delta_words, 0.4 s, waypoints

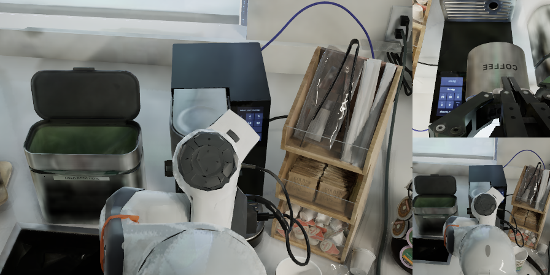R -7 680 708, -2 71 71, -100 0 -2, 0. Camera 981, 0 65 76, 100 0 0

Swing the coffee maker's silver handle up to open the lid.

R right 1 up 26 away 35 tipaway 0 close 1
